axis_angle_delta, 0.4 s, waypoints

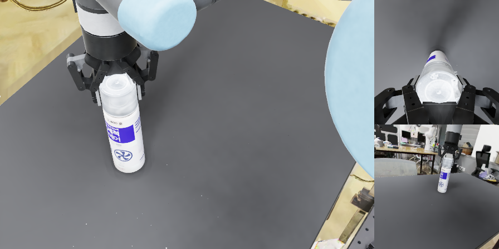R 579 -16 196, 0 0 -100, -65 -76 0, 55. Camera 157 344 800, 38 -49 -78, -79 -61 0

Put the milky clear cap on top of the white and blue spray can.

position: 0.0 0.0 -0.8; rotation: 0.29 0.95 0.11 0.4; gripper: 1.5
